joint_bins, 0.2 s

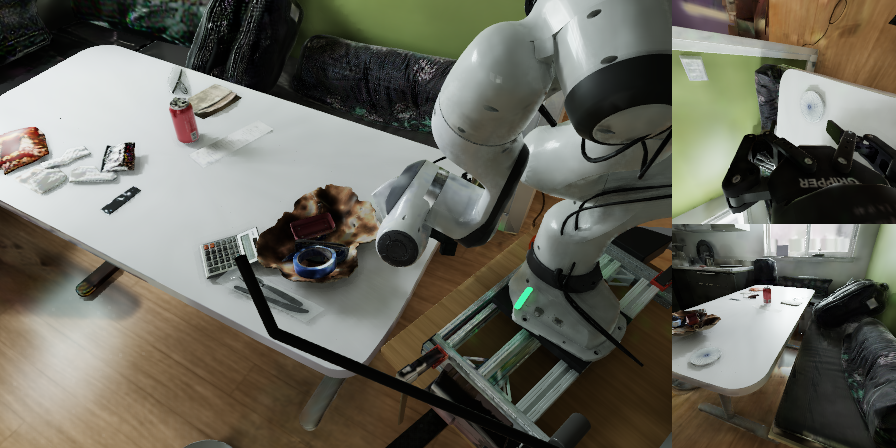R joints -61 -25 110 -164 -61 137 72, 316 31 128, 48 -74 -47, -24 40 -88, 88. Camera -198 684 904, 54 -43 -73, -63 -78 0

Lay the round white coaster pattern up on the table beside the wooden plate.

128 128 129 128 128 128 129 255
